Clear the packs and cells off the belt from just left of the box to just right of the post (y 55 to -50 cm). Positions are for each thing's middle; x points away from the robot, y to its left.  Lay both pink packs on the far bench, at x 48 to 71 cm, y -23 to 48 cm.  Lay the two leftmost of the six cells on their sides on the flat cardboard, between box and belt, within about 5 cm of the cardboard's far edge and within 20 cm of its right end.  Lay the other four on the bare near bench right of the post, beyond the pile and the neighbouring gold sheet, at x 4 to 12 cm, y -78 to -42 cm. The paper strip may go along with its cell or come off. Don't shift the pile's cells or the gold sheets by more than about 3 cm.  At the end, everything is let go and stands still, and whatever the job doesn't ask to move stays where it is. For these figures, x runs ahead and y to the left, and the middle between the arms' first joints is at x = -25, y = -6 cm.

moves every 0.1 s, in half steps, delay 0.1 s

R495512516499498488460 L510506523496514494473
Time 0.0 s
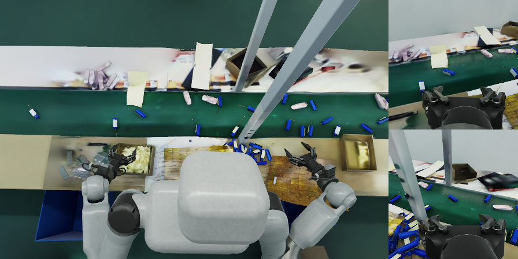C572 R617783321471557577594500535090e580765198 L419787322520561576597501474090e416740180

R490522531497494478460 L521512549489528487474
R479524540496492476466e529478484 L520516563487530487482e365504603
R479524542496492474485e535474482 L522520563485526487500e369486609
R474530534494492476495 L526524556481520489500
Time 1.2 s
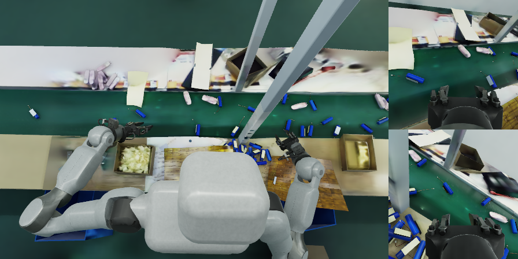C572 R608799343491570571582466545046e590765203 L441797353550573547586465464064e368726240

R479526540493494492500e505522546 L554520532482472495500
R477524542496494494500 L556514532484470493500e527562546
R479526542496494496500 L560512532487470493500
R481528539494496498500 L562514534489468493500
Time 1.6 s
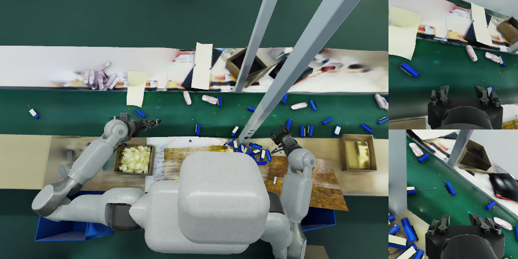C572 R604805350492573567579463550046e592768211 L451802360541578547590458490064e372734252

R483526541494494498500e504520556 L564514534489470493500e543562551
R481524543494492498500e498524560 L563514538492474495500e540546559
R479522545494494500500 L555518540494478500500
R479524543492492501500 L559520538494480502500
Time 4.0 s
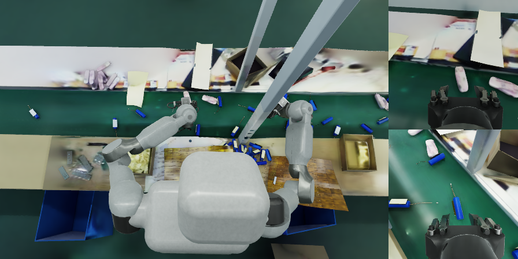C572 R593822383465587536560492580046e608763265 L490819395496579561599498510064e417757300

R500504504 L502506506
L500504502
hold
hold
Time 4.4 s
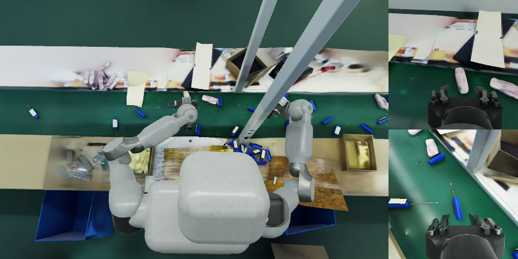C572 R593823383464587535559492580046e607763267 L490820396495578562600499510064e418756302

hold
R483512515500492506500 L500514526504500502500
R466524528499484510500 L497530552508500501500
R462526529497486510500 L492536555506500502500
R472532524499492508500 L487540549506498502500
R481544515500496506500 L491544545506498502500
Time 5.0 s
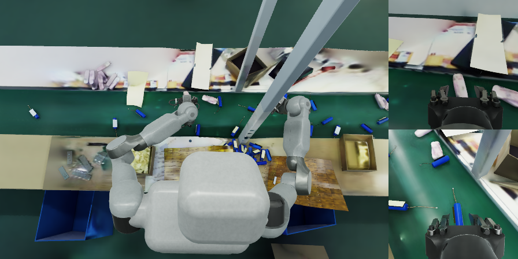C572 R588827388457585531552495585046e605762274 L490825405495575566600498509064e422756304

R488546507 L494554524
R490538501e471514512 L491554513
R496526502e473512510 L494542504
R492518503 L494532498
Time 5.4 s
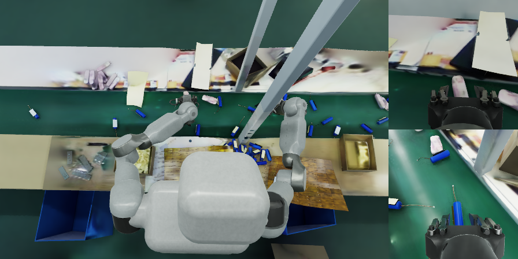C572 R587836389456584530551496586046e601764277 L490835410495574568600499509064e426757305

R496508500498500500464 L498514498500500500460
R500502500500500500464 L498506498500500500460
R498498500500500500474 L500502500500500500466
R498500500500500500491 L500502500500500500483
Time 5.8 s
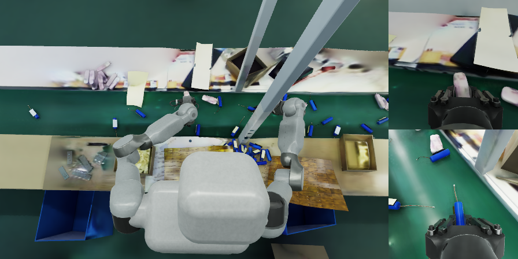C572 R586837389455584530551496586020e599765277 L489837410495574568600499510035e427757305

R498500500500500500491 L498502498498500500484
R498500500500500500491 L498502498498500500484
R500482500 L500484498
R500464500 L498466500
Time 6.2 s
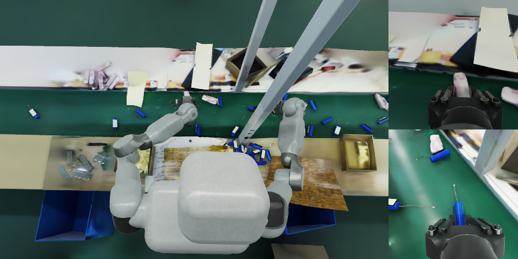C572 R586837389455584530551496586020e600764277 L489837410494574567600499510035e427757305

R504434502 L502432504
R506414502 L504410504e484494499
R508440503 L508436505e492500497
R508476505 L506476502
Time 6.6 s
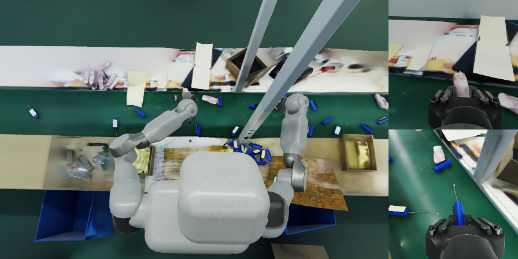C572 R585825389455584530551497586019e602763277 L489825410494574567600499510035e424756305

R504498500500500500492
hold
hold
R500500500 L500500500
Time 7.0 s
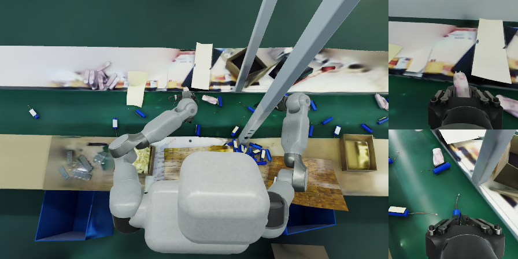C572 R585823389455584530551496586009e602763277 L489824410495574567600499510035e424756305

hold
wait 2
R519494485498508498534 L475492516
R538488469498518496534 L452486531
R544488465498516496525 L435478542
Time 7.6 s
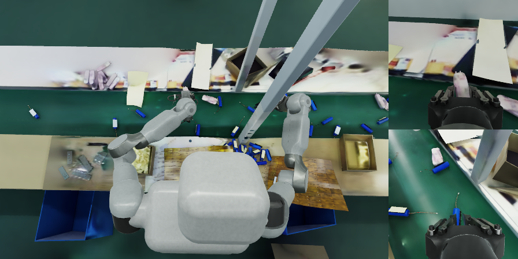C572 R588822388457585531554497584026e603763275 L487823411495574567600499509035e422755305

R536492470496510498508 L439480542502500500490
R519502483496506498500e523490482 L441482540
R506512496e515492491 L439482540500502502490
R500516498 L439482542
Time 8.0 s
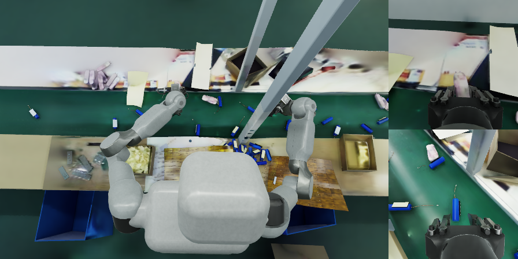C572 R593821384460586533560498580042e607763269 L475820419496574567600499508035e416751306

R498512498 L437482542
R498506500 L434492538
R498504500 L434500538500502502490e477468514
R498504500 L432500539e477464516
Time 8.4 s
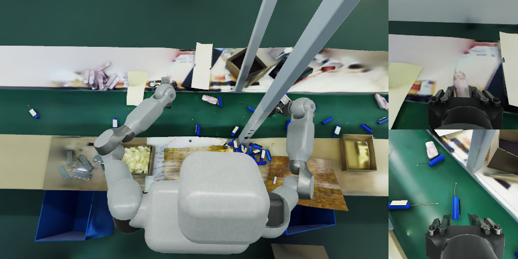C572 R593823383461586532560498580042e607762269 L463817427497574567600499506035e412746307

L430496539500502502490
L434504538
L434516534500502502490
Re508494497 L457514521
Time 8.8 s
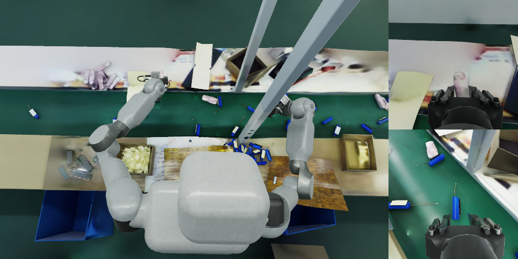C572 R593823383461586532560498580042e607763269 L451818435498574568600499504035e409741310

Re508494497 L471526512
R506500498 L485534511
R504500498 L483538509e513494511
L484528505e509492509
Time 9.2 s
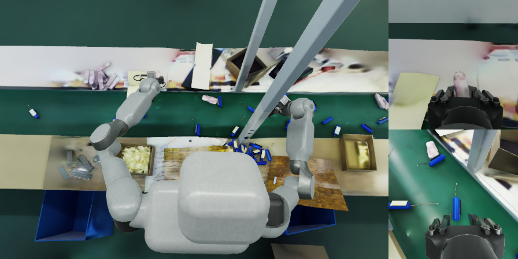C572 R593823383461586532560497580042e608762269 L445823437498574567600499503035e410740311

L490518505
L498516506
L500518504
L496516502
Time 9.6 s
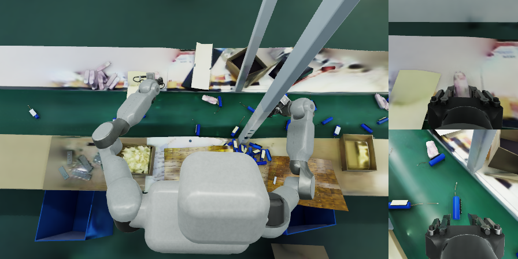C572 R593823383461586532560498580042e608762269 L444828438498574567600500504035e412740312

L496514500
L500512502
L500512502
L500512502
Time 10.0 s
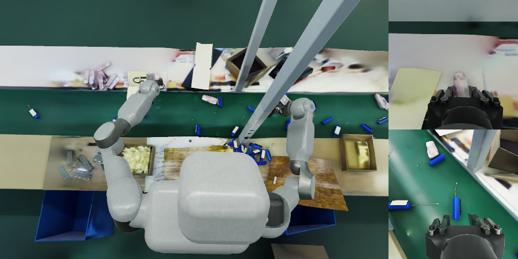C572 R593823383461586532560498580042e608762269 L443830438498574567600500504035e413741313

L498510500
L500508500500500500516
L502504502500500500516
L502500502502500500513
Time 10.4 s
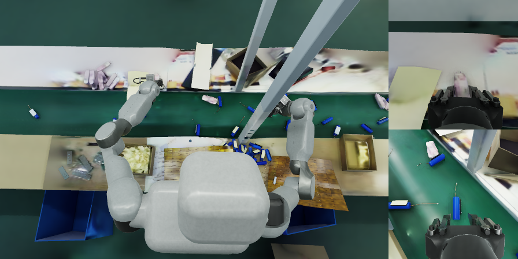C572 R593823383461586532560498580042e608762269 L443832438497574567600500504041e414741313

hold
Le498492504
Le500492506
L498498502
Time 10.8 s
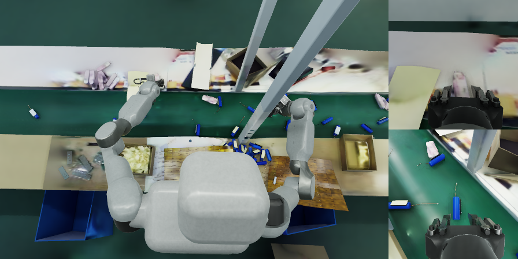C572 R593823383461586532560498580042e608762269 L443832438498574568600500504050e414741313

hold
hold
hold
hold
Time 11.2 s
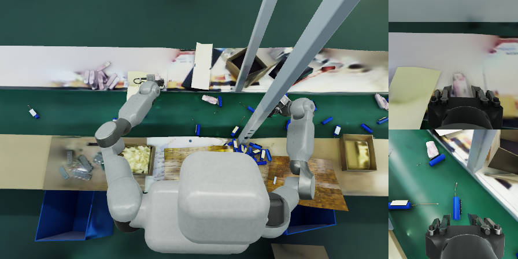C572 R593823383461586532560498580042e608762269 L443832438498573568600500504050e414740313

hold
hold
hold
R479516513500502502500
R456532525500504504500
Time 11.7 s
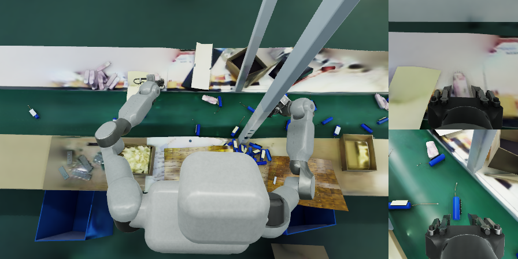C572 R593824384461586533560497580042e607762269 L443832438498573568600500504050e414740313

R442538528500502506500
R459546519
R481554509
R492546503e466518508
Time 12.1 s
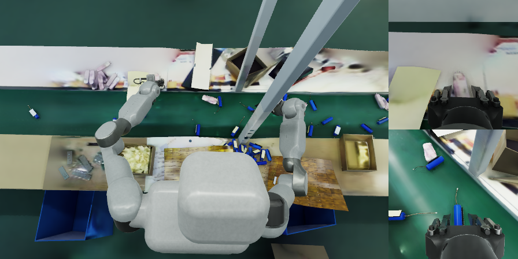C572 R586832388459585534562498579042e602765272 L443832438498573568600500504050e414740313

R492532501e470516506
R488512505500502504467
R494504502500500502467
R498500502500500500477
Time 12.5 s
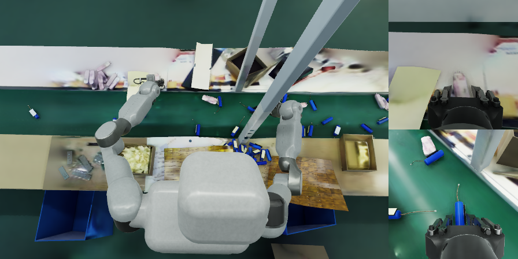C572 R585837388459585533562499579028e598767273 L443832438498573568600500504050e414740313

R498500502500500500487
R498500502500500500487
R498500500500500500487
R498482500
R500464500
R502434502
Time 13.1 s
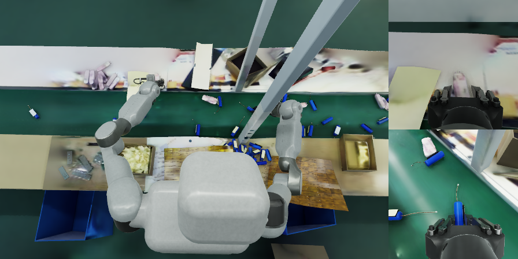C572 R584835388459585533562500579024e599767273 L443832438498573568600500504050e414740313

R506414504
R506440506
R506476506
R504498498
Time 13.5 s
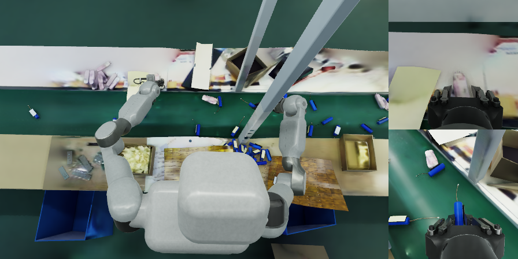C572 R584824388459585534562499579024e601765272 L443832438498573568600500504050e414740313

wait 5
R512490475502506502490
R525482450504510502490
R536484435506512500490
R536486435506514500490
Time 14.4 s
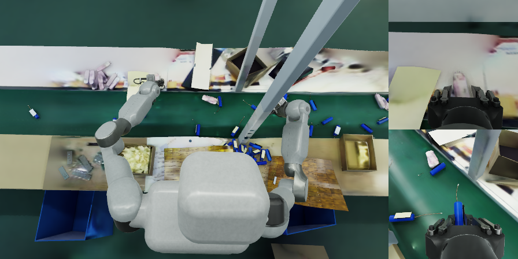C572 R587821382460584537566498576024e603767265 L443832438498573568600500504050e414740313

R536488433504514500490e526498410
R521496458502508500490e522492444
R513504481
hold
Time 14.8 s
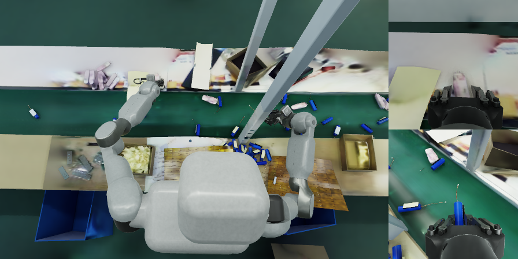C572 R593819373463583542571496570024e606767251 L443832438498573568600500504050e414740313

hold
hold
R510498473508512501490
R521498447514526503490
R523508424512528505490
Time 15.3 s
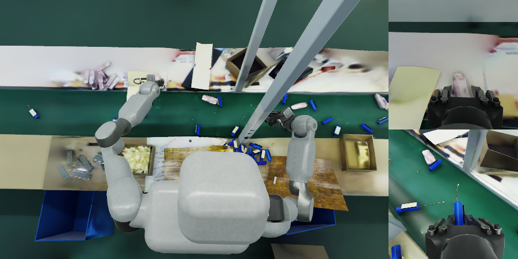C572 R595817371466581548575493566024e605768245 L443832438498573568600500504050e414740313

R521508422508524505490
R527506428500512502490
R529504430494504500490
R538500433490500499490
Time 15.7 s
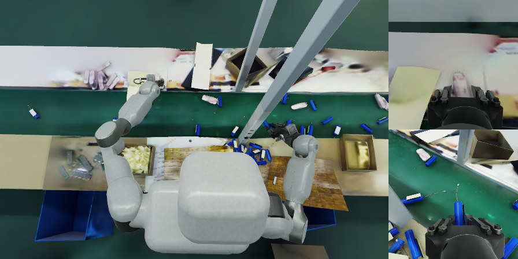C572 R600818356471578555583492555024e598770227 L443832438498573568600500504050e414740313

R542496433488496499490
R542496437488496499490
R542496437490498499490
R538496435490500499490
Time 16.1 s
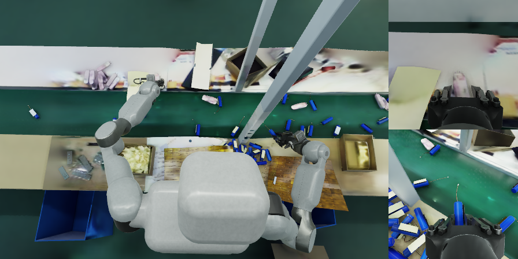C572 R607817343470582548582497557024e603765220 L443832438498573568600500504050e414740313

R538506435492502499490e525460450
R536516437494502498490e523460448
R525518454494500496490
R514528473
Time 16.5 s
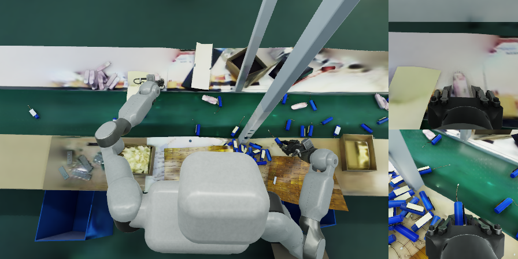C572 R614818332470584545583499556024e606759212 L443832438498573568600500504050e414740313

R511536483
R511542479e501490484
R507532484e507486486
R503528486
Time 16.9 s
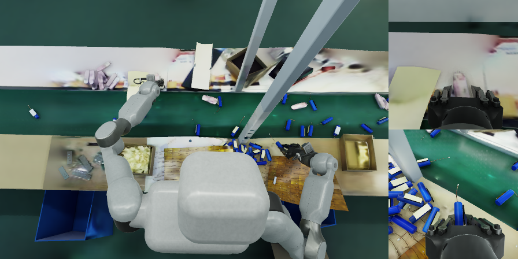C572 R616824329471585545583499556024e606758209 L443832438498573568600500504050e414740313

R502524494
R502522494
R502518496
R500516498
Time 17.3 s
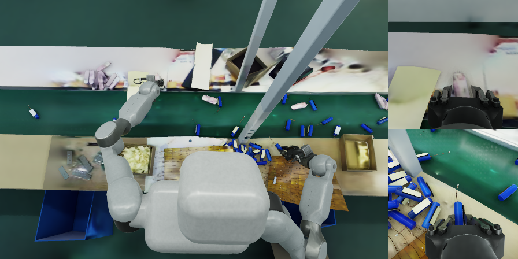C572 R617828327471585544583499556024e606757208 L443832438498573568600500504050e414740313

R500516498
R500514498e504496500
R502514498e504496500
R502514496
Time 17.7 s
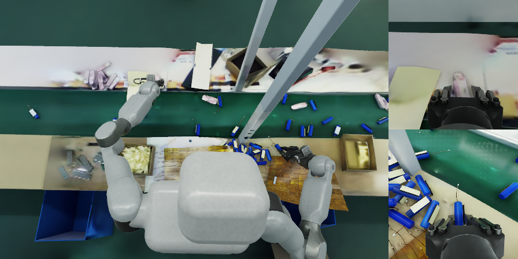C572 R617830327471585544583499556024e606758208 L443832438498573568600500504050e414740313

R502508498500500500514
R500504498500500500510
R500502500500500500507
hold
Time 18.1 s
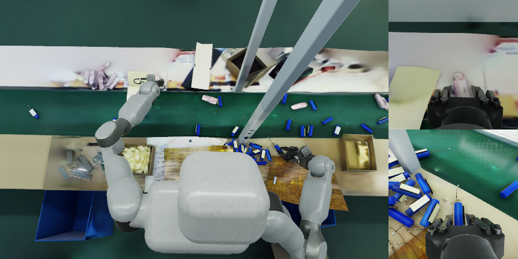C572 R617831327471585544583499556032e606757208 L443832438498573568600500504050e413740313

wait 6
R500474494 L502476494
R499444490 L505452486
R491428489 L517440483
R485426491498496498500 L529440482
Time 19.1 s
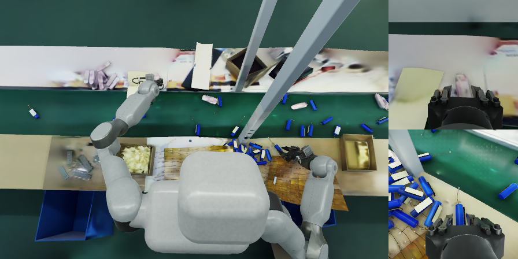C572 R616825326471585544583499556033e608755207 L442826436496574568600501505050e409739312

R476430496494484494500e552450501 L541450481500508500500
R474430502491472491500e577432517 L547456483498514502500
R474438502489464487510 L555468482498520504500
R474442504489462487510 L559474484498524506500
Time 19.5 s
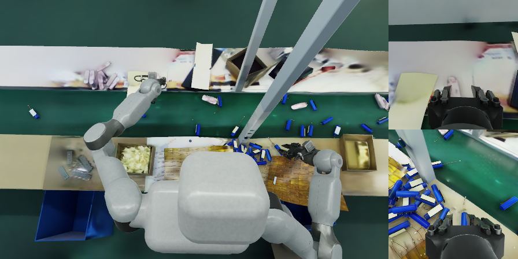C572 R611811325469588536575500566034e617746208 L449817433500574567600502498050e405736311

R474446506489462487507e584408553 L561484484499528508524
R475448510491462485500e582394557 L561486488499530508524e499466518
R478456505491460483500 L561492486499532508516e501462522
R474458508491460485500 L559490488501532508500
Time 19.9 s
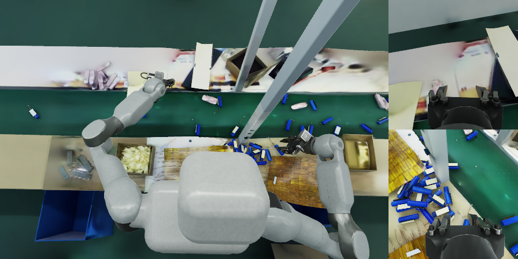C572 R606801326469592522556499583042e632730218 L461814430509575566597507478072e404731313

R471464514493460486500e551406575 L561494486501532508500
R467466520495458488500e545398579 L563494486499532508500
R467482518495458488500 L563492482499532508500
R468490526495460490500 L559490482501532508500e514460525
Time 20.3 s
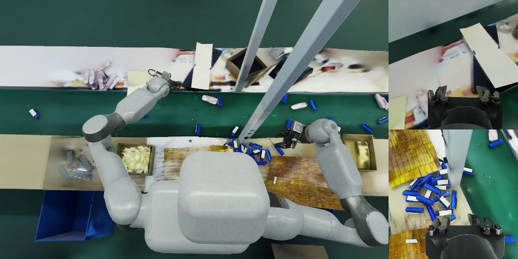C572 R599795329471595510530499595042e640712233 L474812427520576562589512456073e406726316

R466502534496460496500 L557494478498532506500e514454525
R467512540498460498500 L557492478498532506500
R472528538494464498500 L555490476496530506500
R470538536492466501500 L552490472494530506500
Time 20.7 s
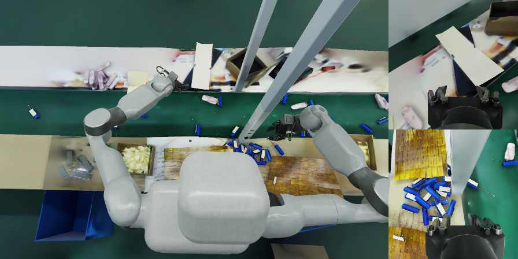C572 R590795337468595503503498600042e642690255 L486811422531578555576515437073e408718321

R468544536492466501500e457452631 L550490469494530506500
R462544535494466502500e454480621 L544490465494530506500e519454521
R456544535494466506500 L542494461494530504500e521452521
R458544535492464507500 L542496461494532504500
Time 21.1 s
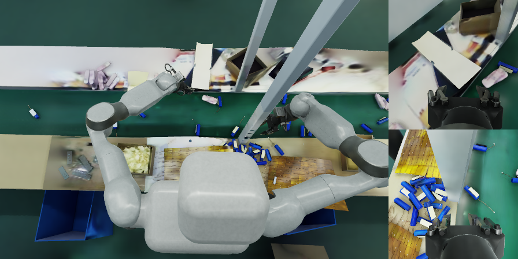C572 R583802345465593492479501598042e634679280 L496809415539581544560514421073e412712324

R456544539494462504500 L537506459496534500500
R452546537494462504500 L536510466498532496500
R448546532492462505500 L524522468500530494500
R454544527494466502500 L522524472501526490500
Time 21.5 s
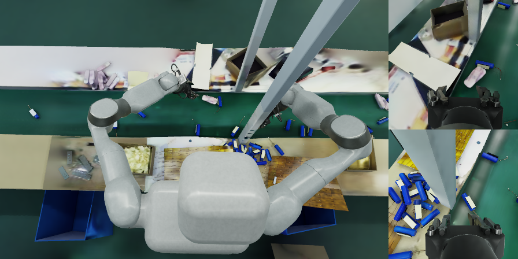C572 R575810353464591479454502589042e622682300 L504810407550581531539511408073e415708326

R467530518496478502500 L509524481500516494500
R475528510496484502500 L507526489498510496500
R476530508496486502500e476540526 L516522495500510494500
R474530506496488500500e479542521 L512526493500508496500
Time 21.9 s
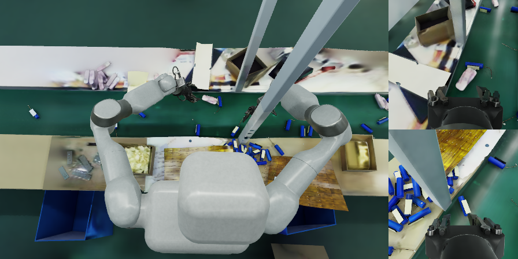C572 R569816357466590472440503580042e613688310 L508814403558578524528509404073e416711327

R478524503498490502500 L508522493500506498500
R482518503498490502500 L508516495500506498500
R488516503498492500500 L506514496
R488514501 L504512498500504498500
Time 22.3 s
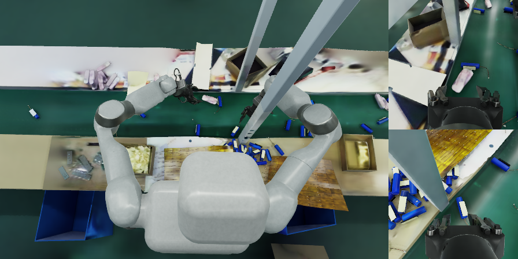C572 R566820358468589468435503576042e610694314 L510817402560577521523509403073e418713327

R488512499498496502500e498524502 L506510496
R488510501498494502500e498526500 L504512498
R490510501 L504510498500504500500
R492510501500496500500 L506510498
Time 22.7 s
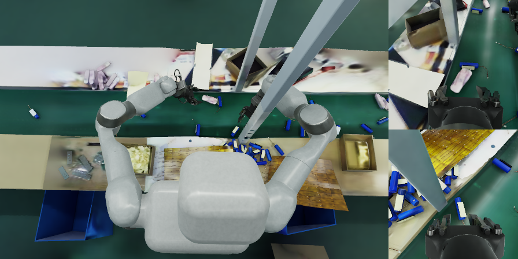C572 R564822359468589467433503574042e608698315 L511819401562576520521508403073e419715327

R492506501 L502508500
R492504501 L502506498
R494502498
R496502498
